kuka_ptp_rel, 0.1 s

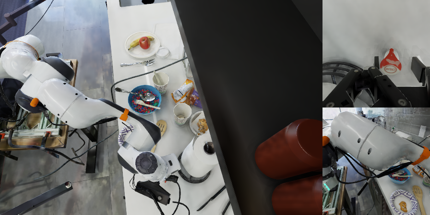R joints -49 59 14 -60 -4 126 -104, 638 -509 28, 20 2 -98, -87 46 -17, 54. Camera 600 -656 1010, 4 45 -89, 100 -6 1

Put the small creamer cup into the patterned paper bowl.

PTP_REL {A1 -0.04, A2 -0.04, A3 0.05, A4 -0.03, A5 -0.03, A6 0.02, A7 -0.21}
GRIP(27.6)
